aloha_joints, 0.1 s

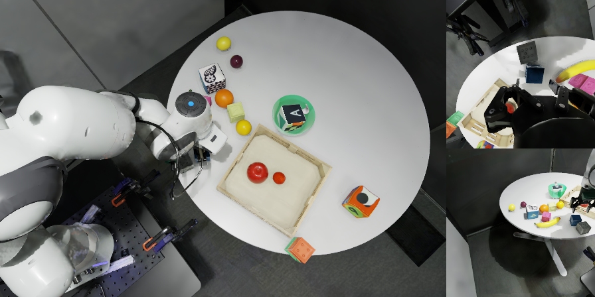R joints 9 15 -5 -143 3 158 31, 463 29 99, -1 0 -100, 49 87 0, 78. Camera 340 -255 1063, 18 24 -95, 78 -63 -1
[0.157, 0.263, -0.087, -2.504, 0.060, 2.750, 0.544, 0.88]

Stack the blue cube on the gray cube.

[0.167, 0.285, -0.082, -2.507, 0.062, 2.789, 0.563, 0.88]
